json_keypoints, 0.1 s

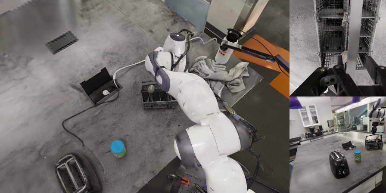R 462 -505 227, 11 9 -99, -48 88 3, 44. Camera 274 85 1219, 20 -42 -89, -91 -42 -1
{"arm": {"points": [448.0, -515.6, 345.8, 477.0, -533.0, 226.3, 446.5, -476.5, 227.9]}}

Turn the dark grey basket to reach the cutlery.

{"arm": {"points": [447.6, -513.7, 333.9, 478.0, -533.8, 215.2, 447.9, -477.2, 215.2]}}
